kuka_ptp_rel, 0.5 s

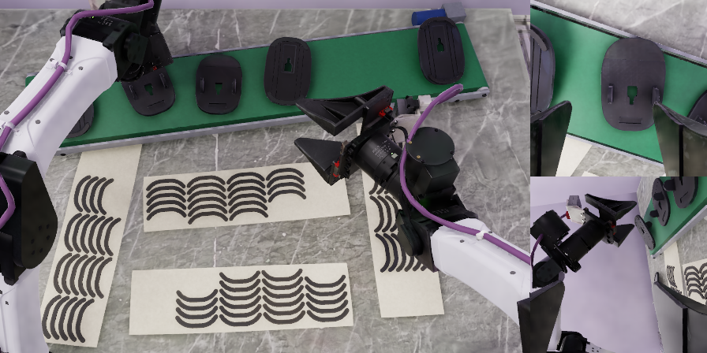R joints 19 89 37 42 -22 90, 374 -72 194, 74 66 -15, -16 -5 -99, 85. L joints -16 124 109 -45 -28 -37, 512 222 117, 56 33 -76, 49 -87 -2, 78. Camera 2 -5 863, 39 -1 -92, 3 -100 2

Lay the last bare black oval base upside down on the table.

R: GRIP(86.0)
L: PTP_REL {A1 0.07, A2 0.20, A3 0.31, A4 -0.25, A5 0.16, A6 0.18}
L: GRIP(78.2)
